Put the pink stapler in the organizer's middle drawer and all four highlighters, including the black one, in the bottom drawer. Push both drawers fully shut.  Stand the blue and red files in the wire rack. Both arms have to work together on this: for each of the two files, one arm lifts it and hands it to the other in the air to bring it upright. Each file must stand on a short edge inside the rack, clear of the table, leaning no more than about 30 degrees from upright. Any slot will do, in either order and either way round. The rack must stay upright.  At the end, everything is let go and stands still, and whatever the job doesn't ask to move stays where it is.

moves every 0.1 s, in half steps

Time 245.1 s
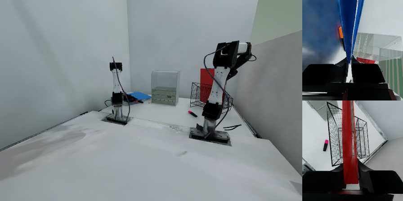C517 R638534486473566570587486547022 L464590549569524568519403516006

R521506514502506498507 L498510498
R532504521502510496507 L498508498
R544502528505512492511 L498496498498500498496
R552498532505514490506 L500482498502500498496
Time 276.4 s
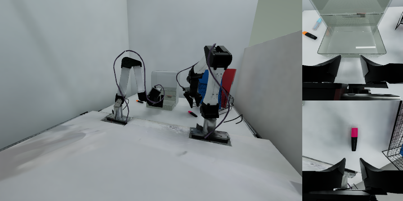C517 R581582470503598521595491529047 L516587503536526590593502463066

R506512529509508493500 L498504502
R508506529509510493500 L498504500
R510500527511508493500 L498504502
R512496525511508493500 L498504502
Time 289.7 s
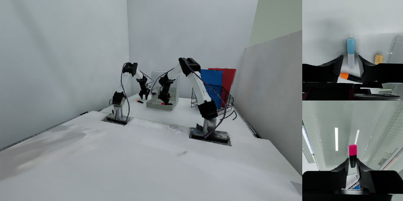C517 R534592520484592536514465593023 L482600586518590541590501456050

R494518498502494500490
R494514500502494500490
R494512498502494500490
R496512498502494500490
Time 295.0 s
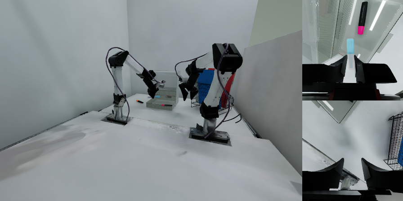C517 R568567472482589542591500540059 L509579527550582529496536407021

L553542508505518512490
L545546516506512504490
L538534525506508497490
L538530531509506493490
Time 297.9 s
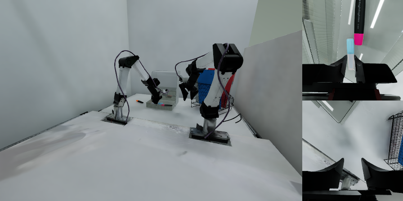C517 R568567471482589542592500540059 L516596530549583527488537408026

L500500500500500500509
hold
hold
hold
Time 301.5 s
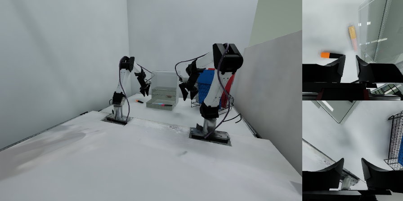C517 R568567472482589542592500540059 L489584561540591514584470454034

L520504506484484505500
L520504506484486505500
L518504503484486505500
L518502505486486505500
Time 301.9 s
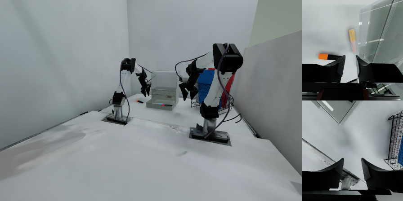C517 R568567472482589542592500540059 L491585563539591511586467462034

L514502501488490505500
L512500497490492505500
L508498495492496505500
L506496495496496504500
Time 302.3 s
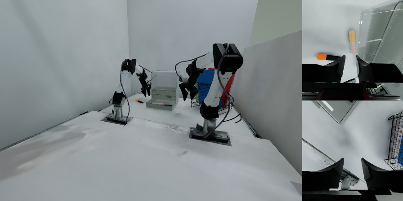C517 R568567472482589542592500540059 L492585563539592508587466465034

L506496497496498504500
L506498497
L506498497
hold
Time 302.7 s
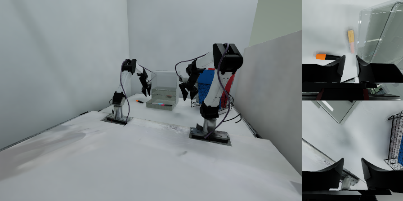C517 R568567472482589542592500540059 L493585563538592508588466466034

hold
hold
L498500504
L498500504
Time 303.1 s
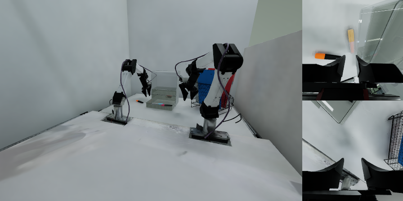C517 R568567472482589542592500540059 L493585562537593507588467467034

hold
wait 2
L505508506
L511516513502498500500
L522534524502496500500
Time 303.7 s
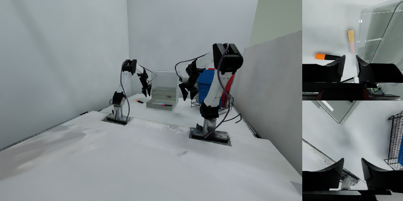C517 R568567472482589542592500540059 L493586563537593507588467467034

L530544531
L533542533502496498500
L530538527
L526528522504498498500
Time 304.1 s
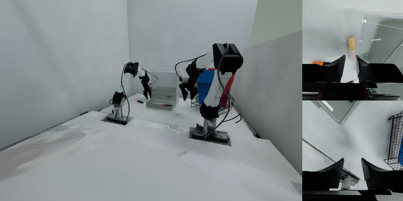C517 R568567472482589542592500540059 L496594566536593505589467469034

L523520518506498499500
L521516516506498499500
L519514514506500497500
L517516513506500499500
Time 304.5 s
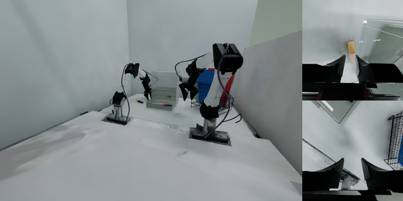C517 R568567472482589542592500540059 L498596567536593507589468469034

L515518511
L515520509
L515518507
L513512507
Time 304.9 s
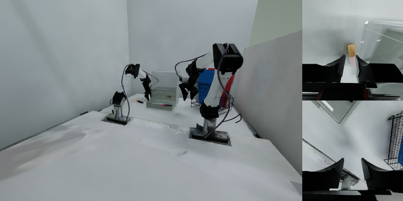C517 R568567472482589542592500540059 L499599568536593507590468469034

L509506507
L507502507
L508502505
L508502505
L508502505
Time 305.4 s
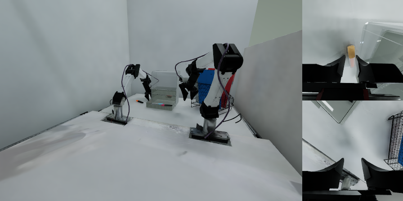C517 R568567472482589542592500540059 L500599569536593508589468469034

L506502502
hold
hold
hold
hold
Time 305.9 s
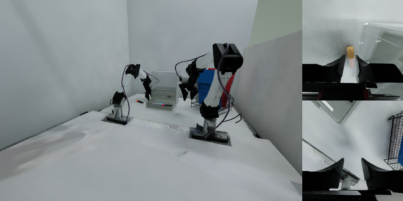C517 R568567472482589542592500540059 L501599569536593509589468469034

L498504500500500500485
L498506500500500500485
L498506500498500500470
L498504498498500500479
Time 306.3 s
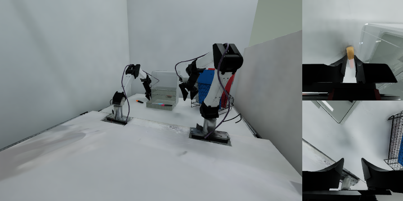C517 R568567472482589542592500540059 L501600569536593509589468468021

L498504498498500500480
L498504498498500500480
L498504498498500500480
L498504498
L498504498
L498504498
L498504498
L498504498
L498504498
L500504498
L500504496
L500504496
L500504498
L498504498
L500504498
L500504498
L500504496
R507498491500508500500 L494496498
R515498483500516500500 L490488497
R527496466500528500500 L475464488
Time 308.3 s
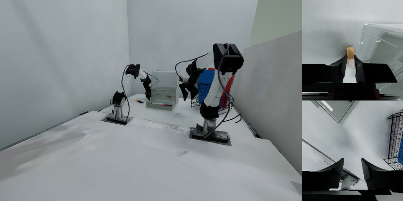C517 R568567471482589542592500539059 L501600569537593509589467469021

R534494455500538502500 L464440477
R534494455498538502500 L458432474
R534498453496540502500 L447420456504506502490
R534502453494542501500 L446406445512514501490
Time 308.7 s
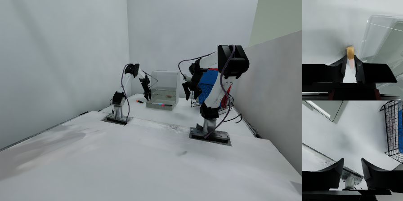C517 R573565466489587548597499524059 L496599564535593503590467471021

R536506449492542501500 L449396440518518497490
R527504460492534501500 L457392442526524496490
R516504471492522501500 L461402443533528495490
R508508481492514501500 L461418437533530495490
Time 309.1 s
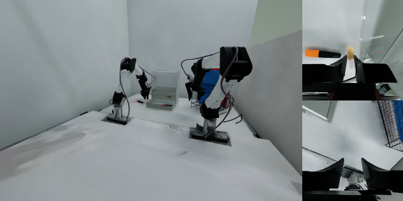C517 R576565462495587548599499511059 L489590551535594504587469462021

R505508484492510501500 L472434456529526494490
R505508486494508500500 L473438460529526494490
R505508488494506500500 L474438456531528494490
R505506490496506500500 L467440435531530494490
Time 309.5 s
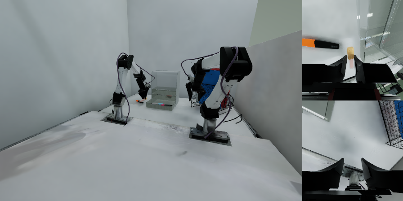C517 R576565461496588547600500508059 L484587542536593505582471451021

R503504492 L474440452527524494490
R502502496 L478438456531526493490
L478444450531530494490
L472450425528534496490
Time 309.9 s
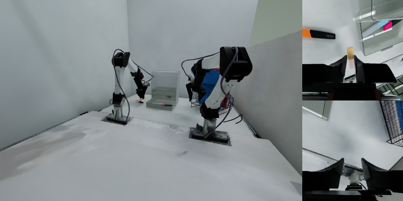C517 R577566460497589546600500506059 L480583532537592509576475440021

L479450444524528496490
L488448445526532496490
L493456435526536498490
L494468427520536502490
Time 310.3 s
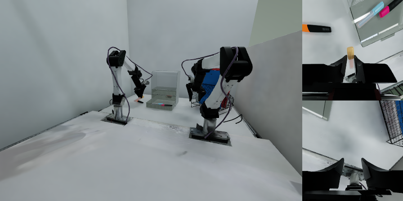C517 R577566460497589546600500506059 L477578524539591513568481429021

L508464422524542504490
L520462429528546506490
L540472431527550510490
L549478438527552514490
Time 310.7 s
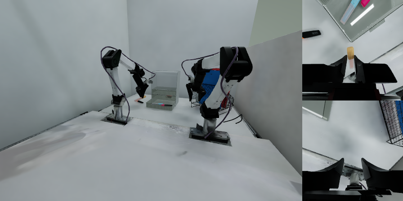C517 R577566460497589546600500506059 L482575514541591512553487416021

L561484463527546516490
L568490480527540518490
L560488499525530514490
L571484520525526512490
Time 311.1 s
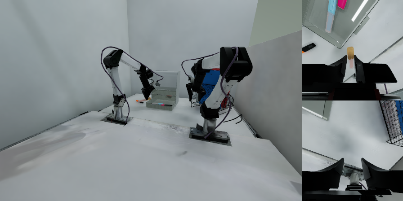C517 R577566460497589546600500506059 L494577505534594507530497405021

L580478531527524508490
L594478534528528506490
L570478526524522502490
L568476526524522502490
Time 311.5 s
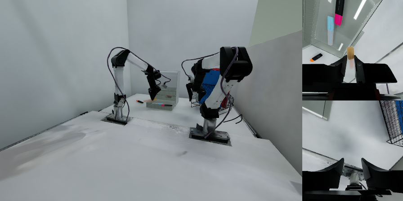C517 R577566460497589546600500506059 L506578506529595509517503402021

L570474528524522504490
L592474530524528506490
L573478520520524506490
L565480517519524508490
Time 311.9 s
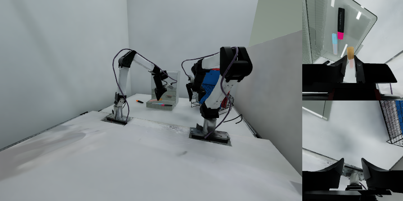C517 R577566460497589546600500506059 L518579509528596511507509401021

L561478519519524510490
L580474523521528510490
L565476517517524507490
L549498512515520507490
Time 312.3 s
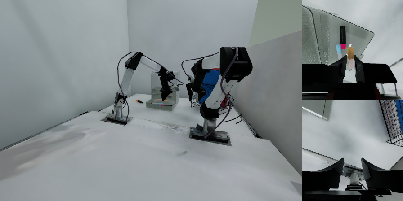C517 R577566460497589546600500506059 L530580510524596513496514401021

L539512511513516507490
L537512513514514505490
L537520513512512501490
L531514513512508497490
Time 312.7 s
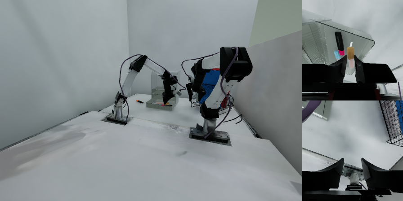C517 R577566460497589546600500506059 L533588510518598512489514402021

L531506517513506491490
L531504517513504491490
L527500512511504491490
L521500510511504493490
